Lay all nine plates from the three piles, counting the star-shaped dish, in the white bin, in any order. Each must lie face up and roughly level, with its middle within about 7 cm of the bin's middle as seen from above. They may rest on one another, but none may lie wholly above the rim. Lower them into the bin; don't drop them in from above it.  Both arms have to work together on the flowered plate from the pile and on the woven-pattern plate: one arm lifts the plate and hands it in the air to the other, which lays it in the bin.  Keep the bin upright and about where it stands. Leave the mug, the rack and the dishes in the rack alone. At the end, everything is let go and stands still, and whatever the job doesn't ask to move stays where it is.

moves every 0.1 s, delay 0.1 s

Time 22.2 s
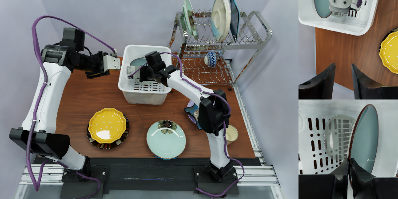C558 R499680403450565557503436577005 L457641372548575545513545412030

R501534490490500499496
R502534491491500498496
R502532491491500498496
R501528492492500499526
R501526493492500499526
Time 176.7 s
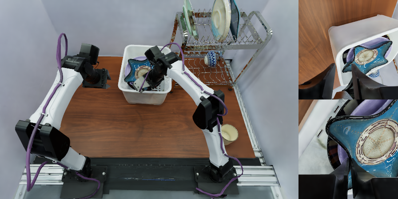C558 R508680390466591524440459569006 L455662372504590542504457590030

R501500498498500500526
hold
R499494501501500502500
R497488502504499505500
R498481501507499507500
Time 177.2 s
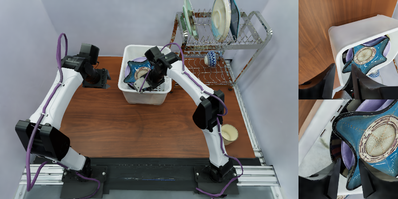C558 R509681389467592522440461570033 L455662372504590542504457590030

R500472501509499509500
R499456502513499513500
R499447504515499515500
R500443502516500517500
R502441498516500518500
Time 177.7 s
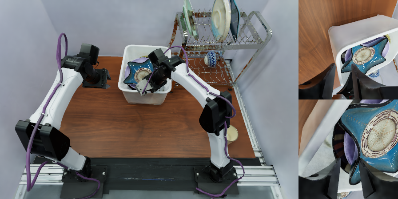C558 R512679387464589527442456568033 L455662372504590542504457590030

R513444492512505517500
R524447487508510517500
R540451485503519515507
R552456484499525514507
R557464485496530513508
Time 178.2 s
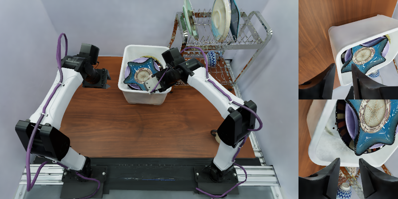C558 R521668382458583536453446570035 L455662372504590542504457590030

R561475483493532511500
R561487482492533510506
R561495483492533509500
R557499484494531508505
R552498487496529508500
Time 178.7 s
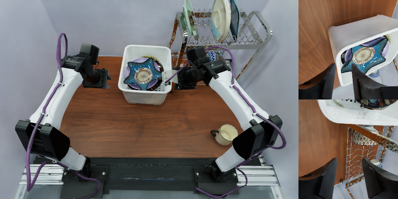C558 R547662375467583545494450587046 L455662372504590542504457590030

R539495490498522506500
R528493493500517505500
R514491497502510504500
R505492498503505503500
R501490500504502502500
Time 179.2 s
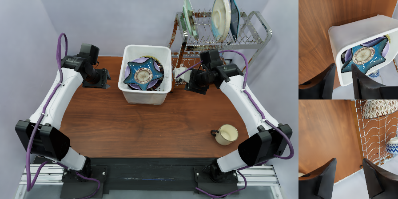C558 R561664371475585547518456588048 L455662372504590542504457590030

R500488502504501502500
R500487502505500502500
R499487503505500502500
R500487503505500502500
R499490503504500501500
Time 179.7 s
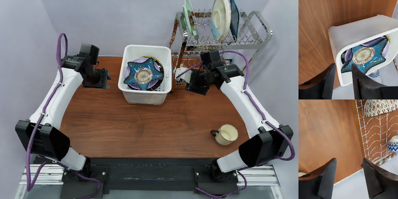C558 R561663371475584548520456588048 L455662372504590542504457590030

R499493504503500501500
R498496505
R498497505
R498497504
R499498503
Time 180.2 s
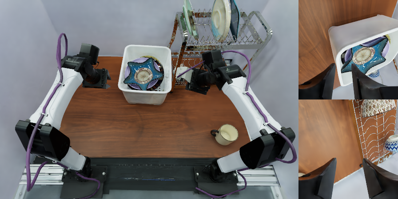C558 R561662371475583550520454586048 L455662372504590542504457590030

R499498502
R499499502
hold
hold
hold
hold
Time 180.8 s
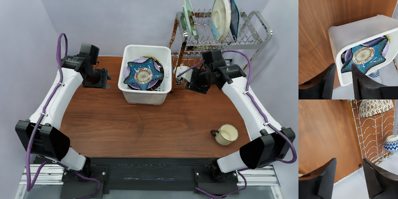C558 R561661371475582551520453586048 L455662372504590542504457590030

hold
hold
hold
hold
hold
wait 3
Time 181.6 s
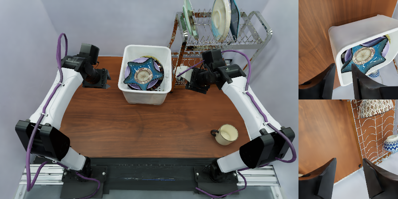C558 R561661372475582551520453586048 L455662372504590542504457590030

hold
hold
hold
hold
hold
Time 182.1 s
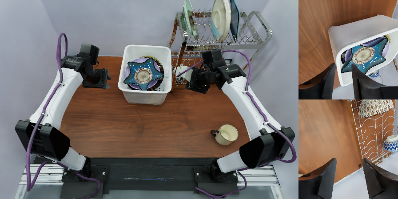C558 R561661372475582551520453586048 L455662372504590542504457590030

done
